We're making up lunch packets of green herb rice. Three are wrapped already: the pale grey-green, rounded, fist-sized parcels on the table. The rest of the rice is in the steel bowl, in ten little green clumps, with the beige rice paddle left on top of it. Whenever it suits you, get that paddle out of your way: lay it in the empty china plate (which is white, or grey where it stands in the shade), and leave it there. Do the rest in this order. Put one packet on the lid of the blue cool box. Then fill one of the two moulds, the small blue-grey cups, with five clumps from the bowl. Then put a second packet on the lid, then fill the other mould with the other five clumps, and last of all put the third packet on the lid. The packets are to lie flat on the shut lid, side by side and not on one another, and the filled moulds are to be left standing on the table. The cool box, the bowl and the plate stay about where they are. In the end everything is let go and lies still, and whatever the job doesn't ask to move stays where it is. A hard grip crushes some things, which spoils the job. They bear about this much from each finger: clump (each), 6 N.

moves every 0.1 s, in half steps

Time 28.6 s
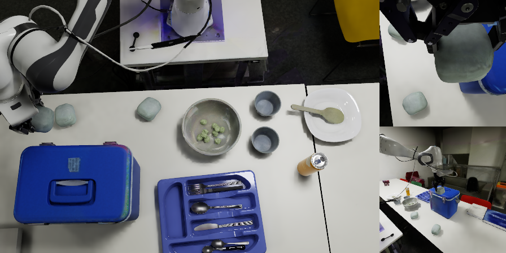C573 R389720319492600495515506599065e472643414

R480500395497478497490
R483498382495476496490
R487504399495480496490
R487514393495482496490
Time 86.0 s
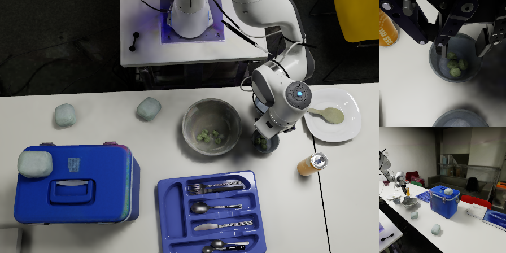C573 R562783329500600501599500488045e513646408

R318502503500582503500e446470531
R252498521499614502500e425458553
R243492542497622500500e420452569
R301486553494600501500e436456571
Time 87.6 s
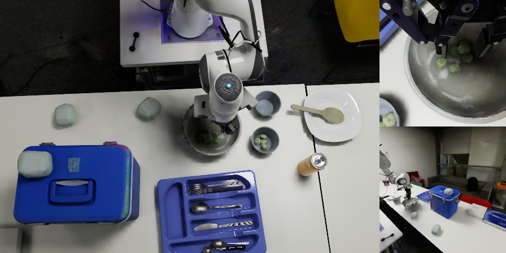C573 R519783334501600500568500427045e501639417

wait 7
R503526503502502501491
R508548506502504501491
R512576507500508500493
R514598509500510500500
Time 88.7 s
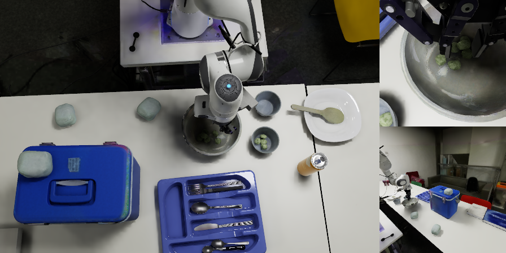C573 R520788335501600500567499426035e502640414

R513600506502510501500
R510598503502508501500
R508594496
R506568492
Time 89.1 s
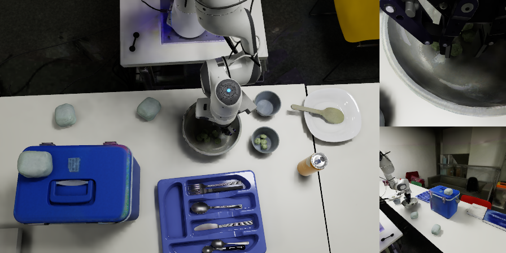C573 R521801338500600500565500424035e505645406

R505544488
R504522485
R504510485
R505506488
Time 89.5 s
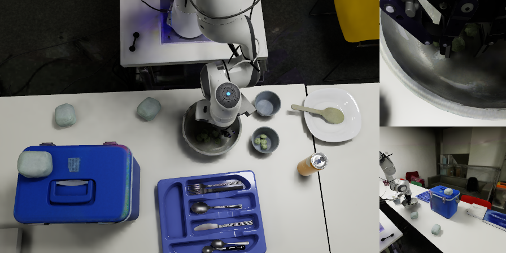C573 R521804337500600500564500423035e506648402

R504506493
R503516497
R500526500
R500522500
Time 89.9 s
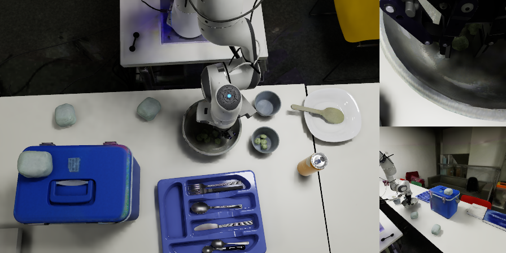C573 R522806336500600500563500423035e506649400

R500516500
R498508499
hold
R494500495
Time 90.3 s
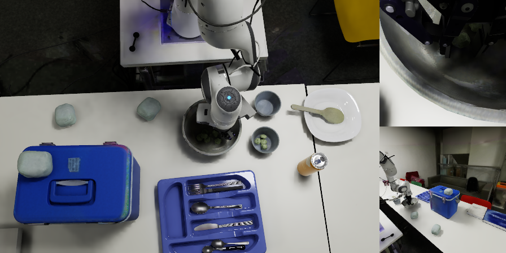C573 R522808336500600500563500423035e506650399

R489500491
R483500489
R480502486
R484502492
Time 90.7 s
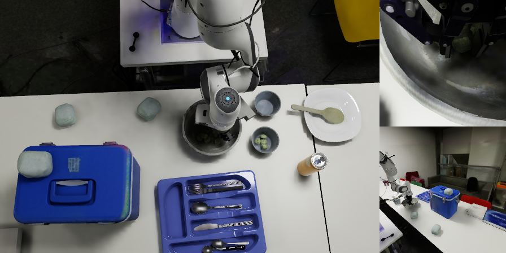C573 R520807335500600500563500422035e506650399

R487502494
R488500498500496500491
R490500500501496498491
R492500501501496498493
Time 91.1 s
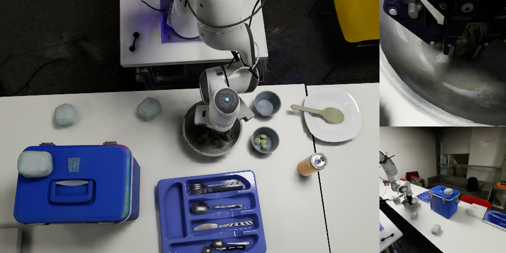C573 R520808334500600500562500422026e506650398

R492500501
R494500501
hold
R501484506
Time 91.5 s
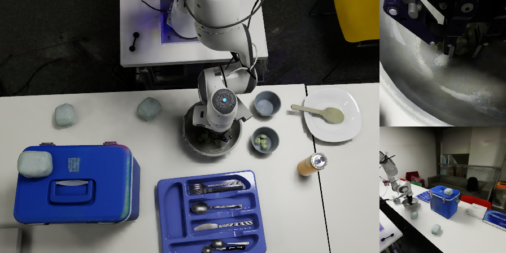C573 R519808334500600500563500423026e505650398

R501468511
R501422511
R498380512
R500352510
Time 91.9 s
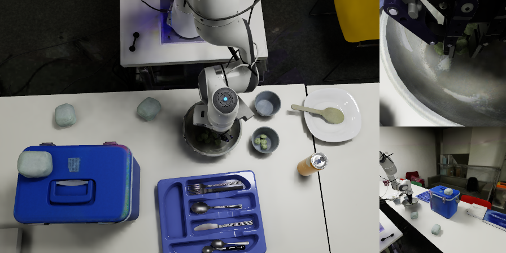C573 R519801332501600500564499423026e504647403

R498342512
R499382517
R497428523
R496468527
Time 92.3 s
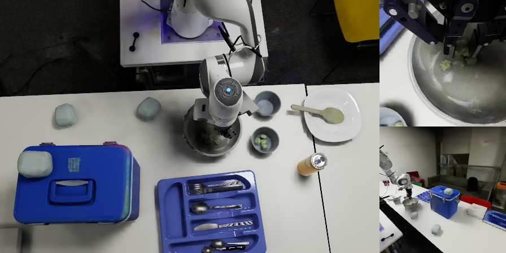C573 R519784331501600499564499423026e501640415

R497492526
R497498523
R498494519
R499492514
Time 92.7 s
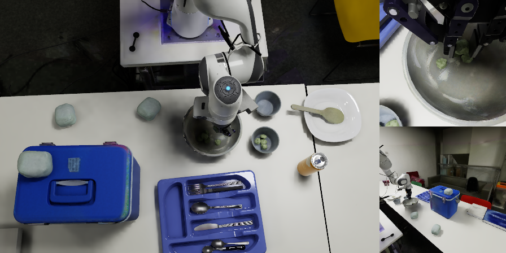C573 R519785333501600500564500423026e501639416

R500490510
R501490506
R500494503
hold
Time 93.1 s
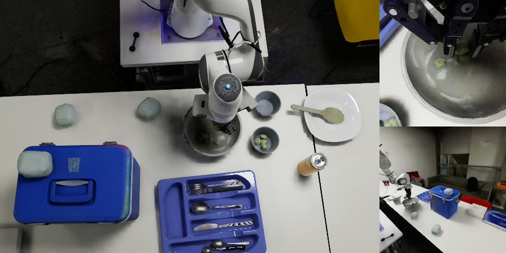C573 R519783334501600500564500423026e501639417

hold
hold
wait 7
R527500489500490500500
R554500482500480500500
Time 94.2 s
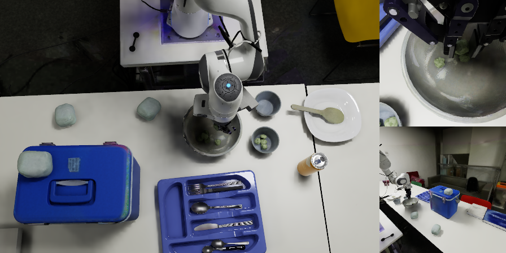C573 R520783334501600500565500424026e501639418

R580498472500468500500
R595498467502462501500
R590500466502464501500
R590502463502464501500
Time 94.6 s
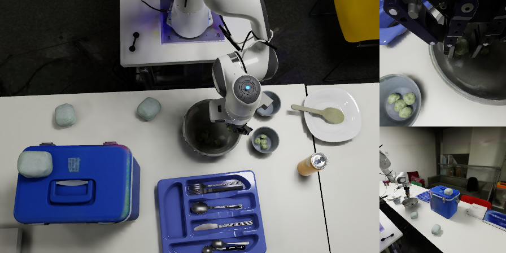C573 R532781331501600500577499436026e504640415

R590504460502462501500
R583506462502464501500
R589510462502462501500
R591514461502462501500
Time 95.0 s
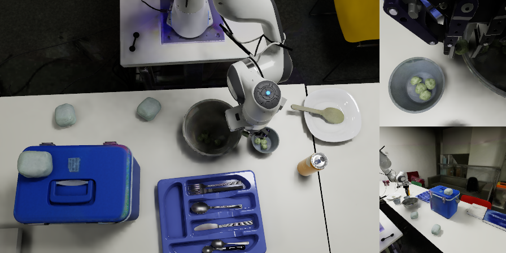C573 R543781328501600500586499449026e507642412

R587516463502464501500
R587530463502472501500
R586542462502478501500
R563540471502486501500
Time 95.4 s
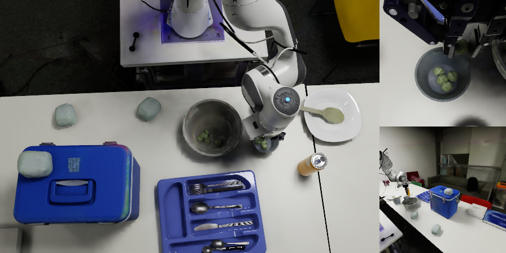C573 R557783324501600500593499463026e511646406

R543560476502490501500
R527578480
R517590483
R514598483
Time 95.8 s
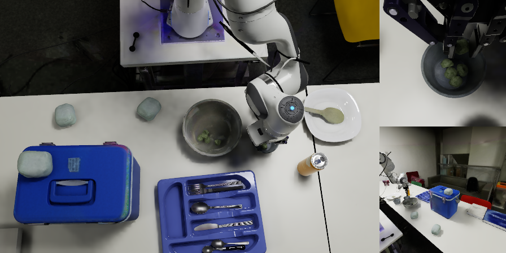C573 R560791323500600501594500465026e514651400

R513576485
R511550483
R511524483
R511510483
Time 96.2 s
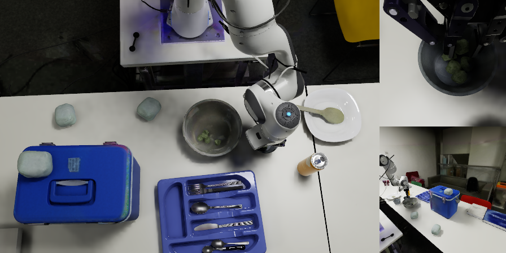C573 R560799323501600502594500466026e516656395

R510506485496502502507
R507510488496502502507
R506512489496502502505
R505512494
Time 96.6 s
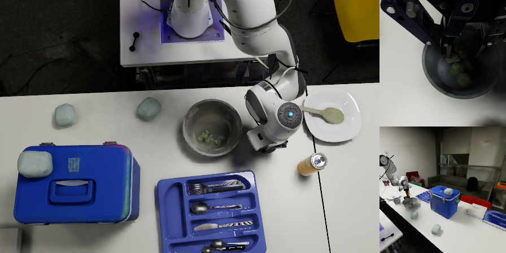C573 R561799322500600501594500466033e516656395

R501494498
R497474503
R497444503
R496416505
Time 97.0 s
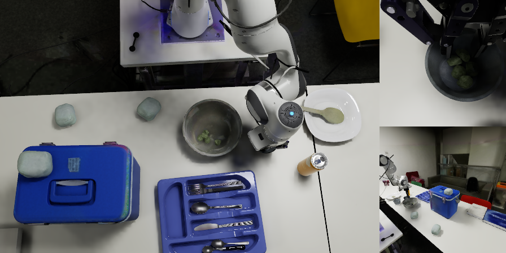C573 R562797320500600500594499466033e516655396

R496404507502502501540
R498402509502502501540
R499428514503502500540
R499458517506502499540
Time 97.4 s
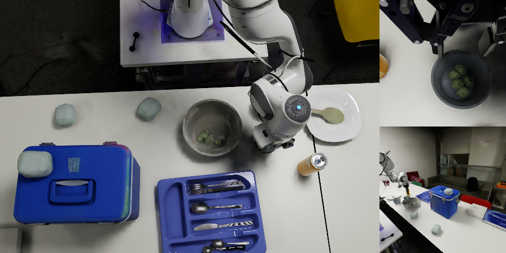C573 R562785318499600498594500467058e514650401

R496482520506502499534
R498496522507502498525
R499498520507502498516
R499498520507502498507
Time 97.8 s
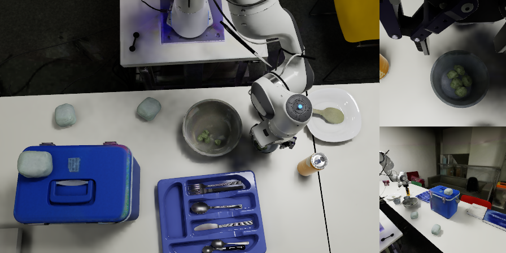C573 R561784319499600498594500466088e514649402

R499496517
R498496512
R495494506
R496494502
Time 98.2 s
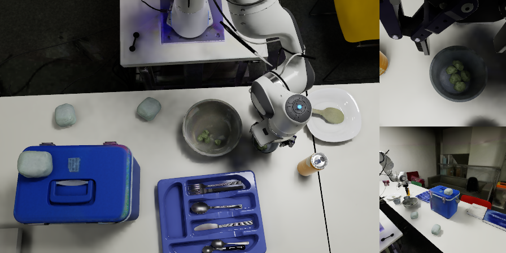C573 R562784321500600501594501465088e514649403

R497496500
hold
hold
hold
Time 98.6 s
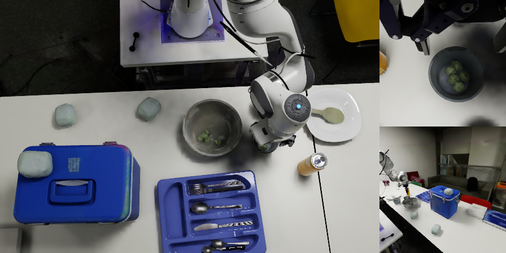C573 R561783321500600501594500466088e513649403

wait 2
R486502504500502500500
R472502508
R445504517498504499500
R424504523497506500500
R424502523496506499500
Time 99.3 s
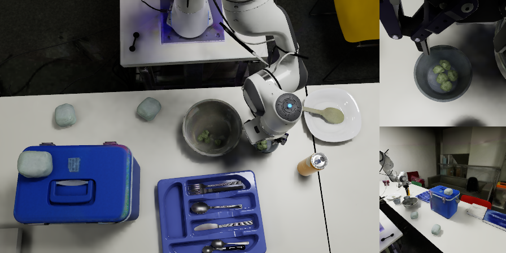C573 R554785324499600503593502464088e511647405

R418502523496506499500
R416500527494506498500
R410502527494506498500
R435500519494504498500
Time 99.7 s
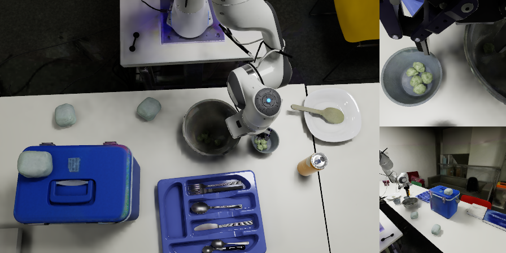C573 R541786328499600503592502461088e507644408

R434498521494506498500
R431498521494506498500
R418500523493506499500
R436498515494504501500
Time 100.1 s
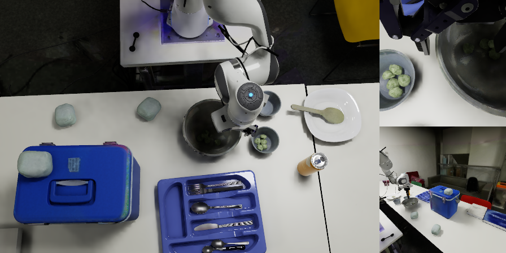C573 R533786332500600503591501459088e504642411

R432498516494504501500
R431498518493504499500
R418500521494506498500
R437498513494504498500
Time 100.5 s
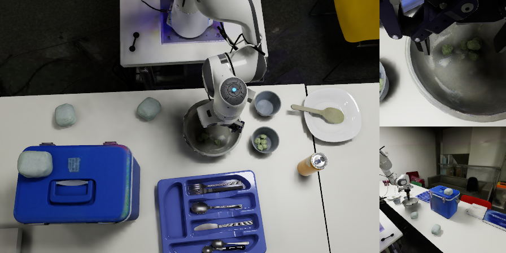C573 R520787336500600503590502456088e501640414

R432498514493504499500
R430498515493506499500
R419498519493506499500
R437498513493504499500
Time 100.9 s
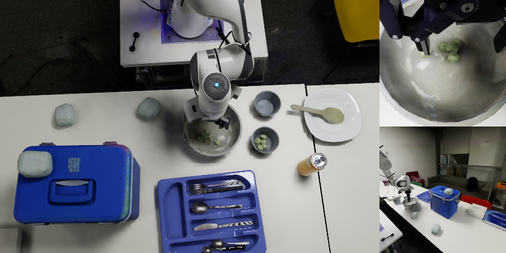C573 R511788339500600503589502454088e499639417

R433496512493504499500
R429496514493506499500
R418498518494506501500
R434496511494504501500
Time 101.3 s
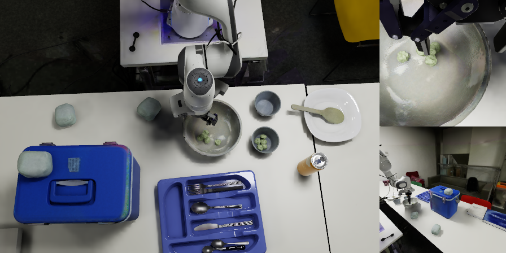C573 R499789344500600503587502451088e496638419

R431496511493504499500
R429496511493504499500
R416498517493506499500
R436496509494504501500
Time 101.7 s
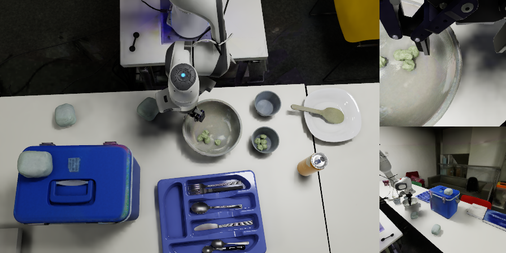C573 R489790347500600503586501449088e493637421

R431496511494504501500
R429496511493504502500
R415498515492506501500
R431498508493504502500
